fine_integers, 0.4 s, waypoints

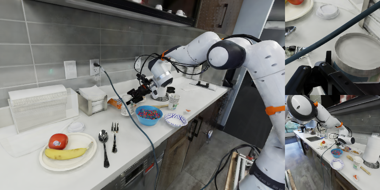R 743 11 115, 39 79 -47, 89 -46 -3, 67. Camera 189 635 535, 52 -75 -40, -79 -60 11
74287,1075,11505,-19826,-11743,-11583,6678

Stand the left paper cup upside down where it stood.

75261,951,9424,-19849,-11689,-12057,6617
